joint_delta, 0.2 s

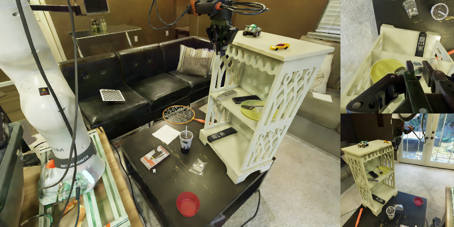R joints 7 -4 -8 -111 -6 116 2, 579 -36 728, 14 -7 -99, 1 100 -7, 16. Camera 83 -496 912, 41 70 -59, 86 -51 -2

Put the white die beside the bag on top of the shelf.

R482611483742544367493485
